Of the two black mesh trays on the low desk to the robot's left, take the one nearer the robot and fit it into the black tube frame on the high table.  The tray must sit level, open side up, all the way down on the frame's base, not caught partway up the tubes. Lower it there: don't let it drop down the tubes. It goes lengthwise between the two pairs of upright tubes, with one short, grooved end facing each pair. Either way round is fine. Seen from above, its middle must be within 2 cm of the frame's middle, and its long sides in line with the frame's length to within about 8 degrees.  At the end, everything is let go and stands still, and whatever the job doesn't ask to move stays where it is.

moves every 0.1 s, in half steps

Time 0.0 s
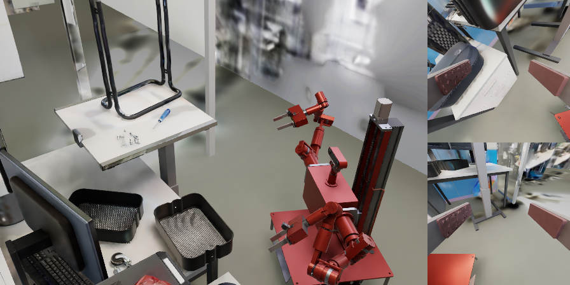C535 R594825773407536489488499599094e674845825 L561840548423563491520539590094e605844517 E500497

R500496502e500498498
R501486508500504500500e505488495 L500496504
R505472513500506498500e508474487 L500496504
R504458517498508498500e510462481
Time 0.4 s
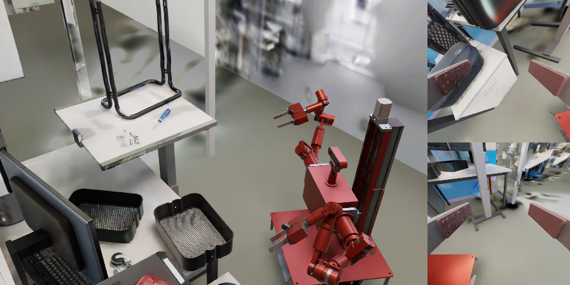C535 R594820774407536491490499599094e675841824 L561840548423563491520539590094e605844517 E500497

R504446521498512496500e511452475
R504436521500512496500e510442467
R502428518500512496500e507434463
R500426514501512494500e499428456
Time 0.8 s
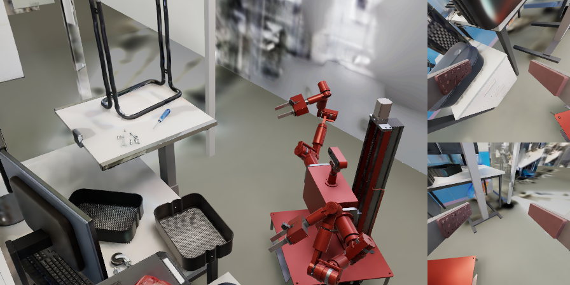C535 R595806778408539498498500600094e676829817 L561840548423563491520539590094e605844517 E500497

R497424508501512492500e494420447
R494424499501512492500e487418440
R489426491501512490500e478418435
R482432482501508488500e470420430
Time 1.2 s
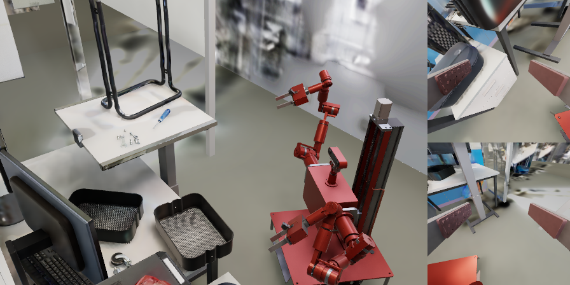C535 R593789778411544505505499600094e672813805 L561840548423563491520539590094e605844517 E500497

R477440473501506488500e463424427
R474448465502506486500e457430424
R469458458502504486500e451436422
R464470451500500486500e447446423
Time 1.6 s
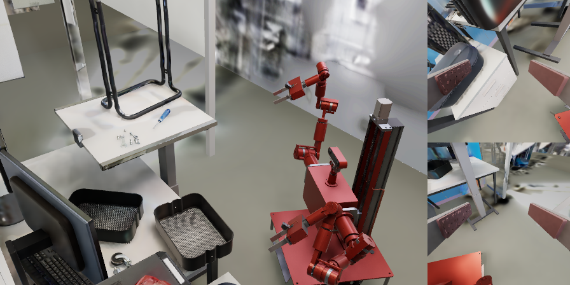C535 R587779770415553507507498600094e663799789 L561840548423563491520539590094e605844517 E500497

R464482449498498484500e445454425
R464492449498498484500e444462427
R466500450498498484500e448470431
R470506452498498484500e453478436
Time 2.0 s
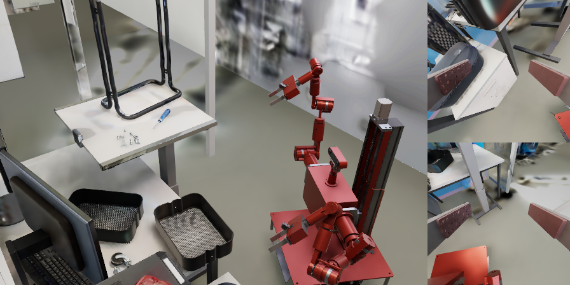C535 R579777760422562504505500600094e652791776 L561840548423563491520539590094e605844518 E500497

R473510458499498488500e460484447
R478510465499498490500e467490458
R485508474499498492500e474494467
R492506483e485496478
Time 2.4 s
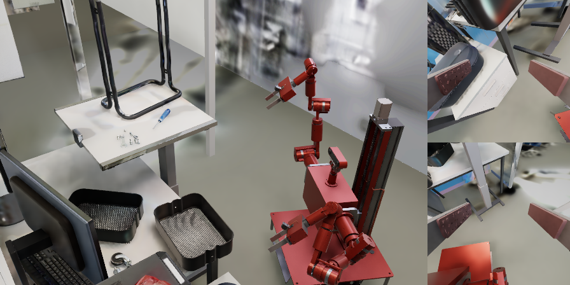C535 R575779754426567502503500600094e646789768 L561840548423563491520539590094e605844518 E500497

R499504494e495498489
hold
hold
hold
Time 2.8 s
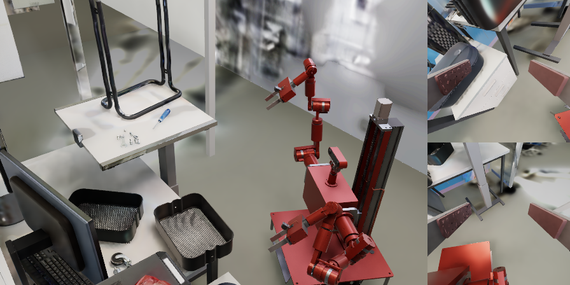C535 R574779753426568502503500600094e645789766 L561840548423563491520539590094e605844517 E500497

hold
R502488500 L500488500
R500476500 L500476500
R500474498e480482431 L500472500e522466483
R500474496e490474467 L500472500e527462473
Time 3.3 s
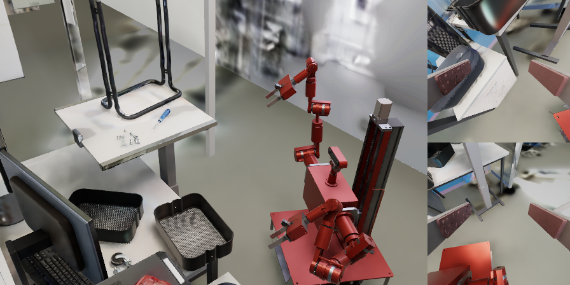C535 R575774753426567503503500600094e643787757 L561836549422562491521539590094e607839517 E500497

R500470498 L502468496
R500470500 L500468500
R500470500 L500470500
R500470500 L500470500e521460480
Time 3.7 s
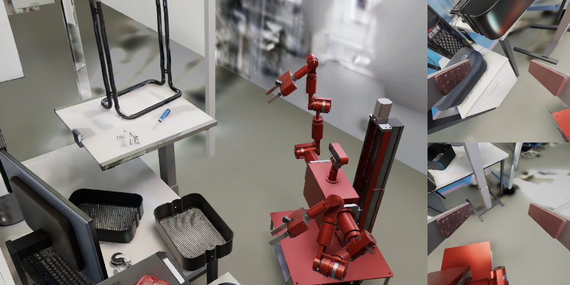C535 R575769753426568503504500600094e643781757 L561830548422562491521539590094e609833515 E500497

R500470500 L500470500e523458479
R500470500 L502468498
R500468500e495468489 L500470498
R500468498e495468487 L500470500
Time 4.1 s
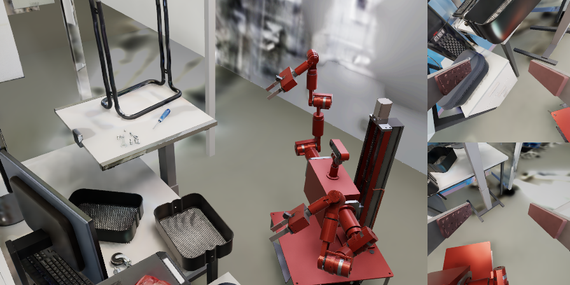C535 R575763754426567502503500600094e643775757 L561824548422562491521539590094e612825512 E500497

R500470498 L500468500e513462490
R500470500 L500468500e516460486
R500470500 L500468498
R500470500e495470487 L500470500
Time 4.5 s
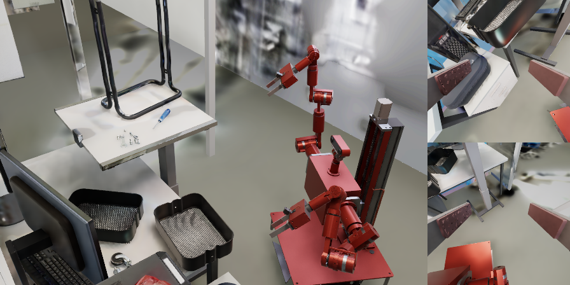C535 R575757753426568503503500600094e643769758 L561818548422562491521539590094e613818511 E500497

R500470500e496470485 L500470500
R500470498 L500470500
R500468500 L500470500
R500470500 L500470500e511462491
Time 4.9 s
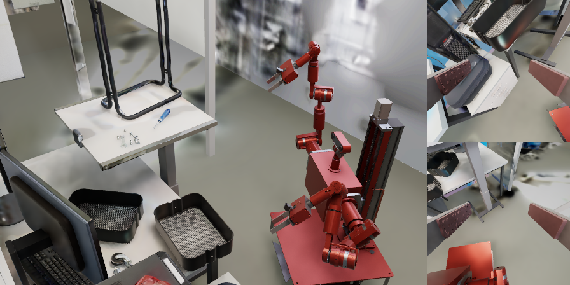C535 R575751753426568503504500600094e643763757 L561812548422562491521539590094e614813511 E500497

R500470500 L500470500e513462492
R500468500 L500468498
R500468500e495468489 L500468500
R500470500e495470487 L500470500
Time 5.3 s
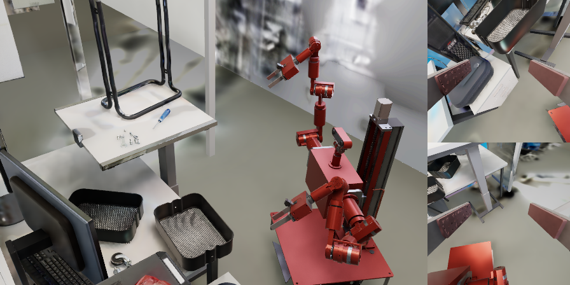C535 R575745754426567503503500600094e643757757 L561806548422562491521539590094e615806510 E500497

R500472498 L500470500
R500470500 L500470500
R500470500 L500468500
R500470500 L500468500
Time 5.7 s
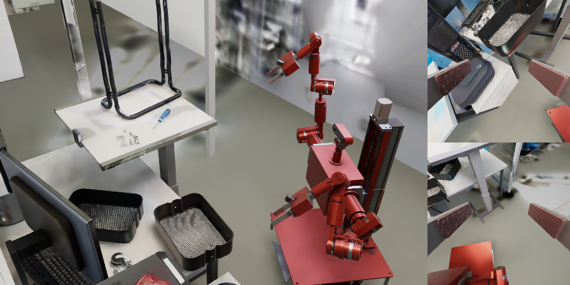C535 R575739753426567503504500600094e643752756 L561800548422562491521538590094e615800510 E500497

R500470500 L500470500
R500468500 L500470500
R500468500 L500470500
R500470500 L500470500
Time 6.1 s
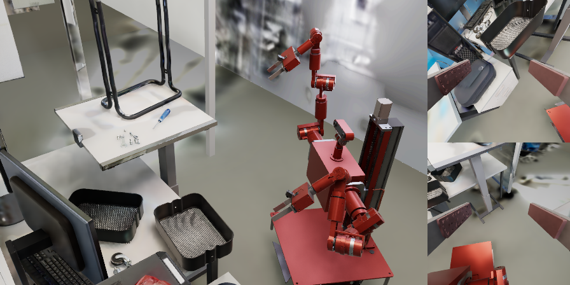C535 R575733753426567503503500600094e643746756 L561794548422562491521539590094e615794510 E500497

R500472500 L500470500e509466493
R500470500 L500470500e509464493
R502468500 L500468498
R502468500e497468490 L500468500
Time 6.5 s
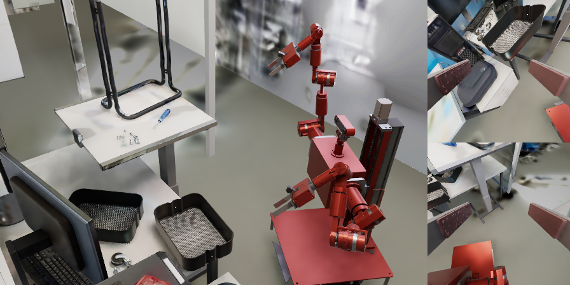C535 R575727753426568503503500600094e643740758 L561788548422562491521539590094e616787509 E500497

R500468500e495468487 L500468500
R498470498 L500470500
R500470500 L500470500
R500470500 L500470500
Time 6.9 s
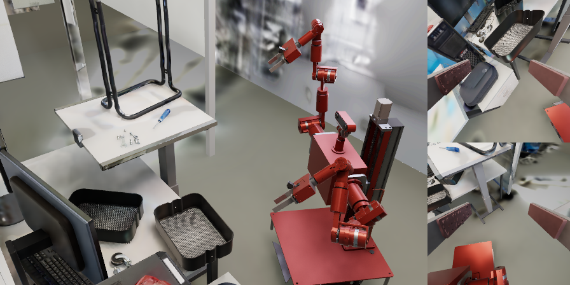C535 R575721753426567503503500600094e643734756 L561782548422562491521539590094e616782509 E500497

R500470500 L500470500
R500470500 L500470500
R500470500 L500470500
R500470500 L500470500
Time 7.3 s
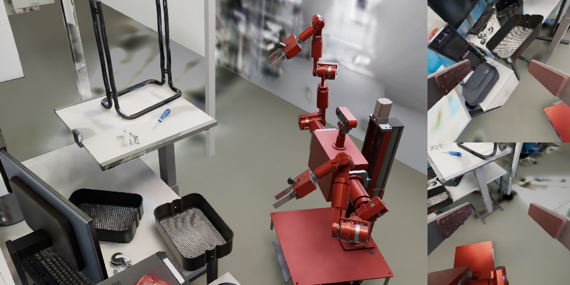C535 R575715753426567503503500600094e642728756 L561777548422562491521539590094e616776509 E500497

R500468500 L500470500
R500468500 L500468500
R500470500 L500468500
R500472500 L500470500
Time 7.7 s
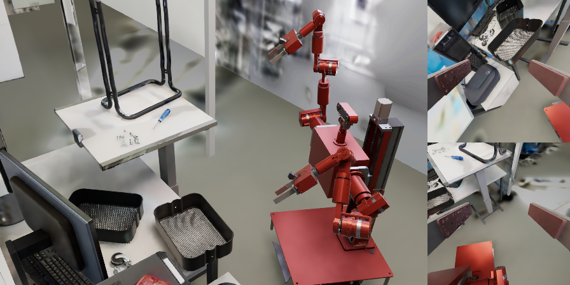C535 R575709753426567503503500600094e642722756 L561771548422562491521538590094e616770509 E500497

R500470500 L500470500
R500468500 L500470500
R500468500 L500470500
R500470500 L500470500
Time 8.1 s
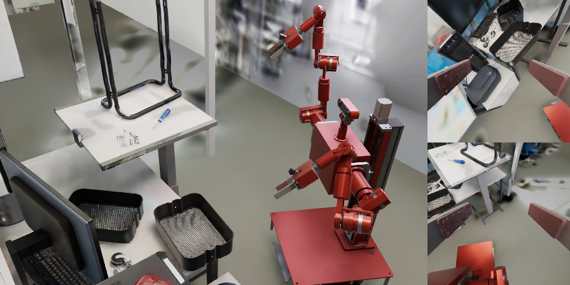C535 R575703753426567502503500600094e642716756 L561764548422562491521539590094e616764509 E500497

R500470500 L500468500
R500470500 L500468500
R500470500 L500470500
R500470500 L500472500
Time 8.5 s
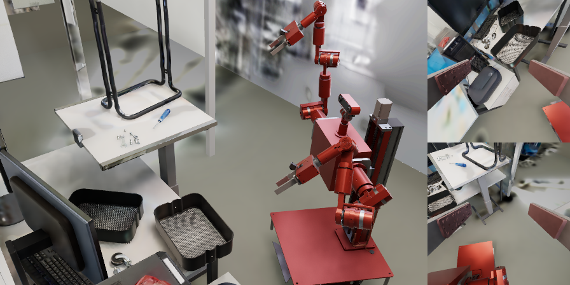C535 R575697753426567502503500600094e642710756 L561759548422562491521538590094e616758509 E500497

R500470500 L500470500
R500470500 L500468500
R500468500 L500468500
R500468500 L500470500
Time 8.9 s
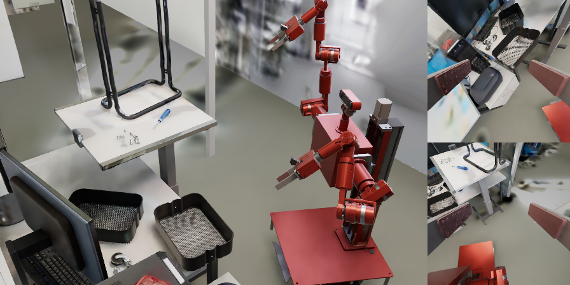C535 R575691753426567502503500600094e642704756 L561753548422562491521538590094e616752509 E500497

R500470500 L500470500
R500470500 L500470500
R500470500 L500468500
R500470500 L500470500
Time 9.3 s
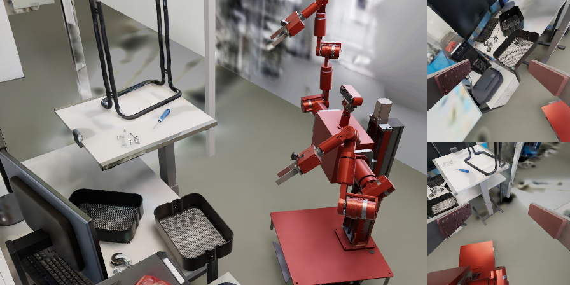C535 R575686753426567502503500600094e642698756 L561747548422562491521538590094e616746509 E500497

R500470500 L500470500
R500470500 L500470500
R500468500 L500470502
R500468500 L500468500
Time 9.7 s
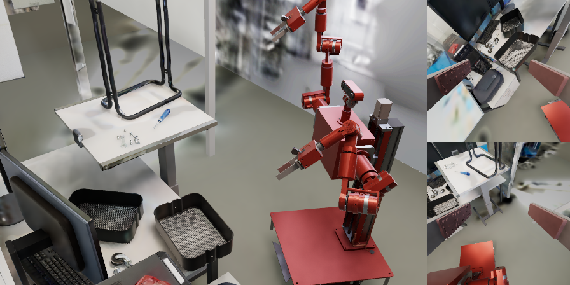C535 R575680753426567502503500600094e642692756 L561741548422562491521539590094e616740509 E500497

R500470500 L500468500
R500470500 L500470500
R500470500 L500470500
R500470500 L500470500
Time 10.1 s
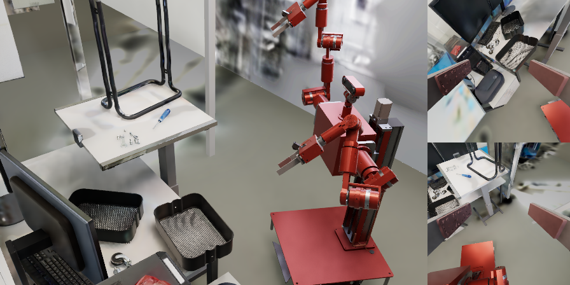C535 R575674753426567502503500600094e642687756 L561735548422562491521538590094e616734509 E500497

R500470500 L500470500
R500470500 L500470500
R500470500 L500470500
R500468500 L500468500
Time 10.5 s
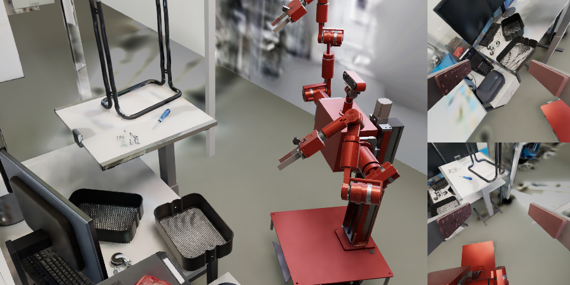C535 R575668753426567502503500600094e642681756 L561729548422562491521538590094e616728509 E500497

R500468500 L500468500
R500470500 L500470500
R500470500 L500470500
R500470500 L500470500
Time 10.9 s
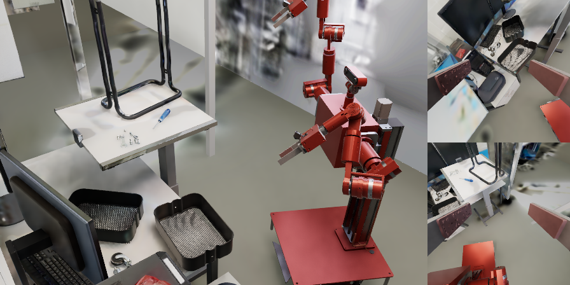C535 R575662753426567502503500600094e642675755 L561723548422562491521538590094e616722509 E500497

R500470500 L500470500
R500470500 L500470500
R500470500 L500470500
R500470500 L500468500
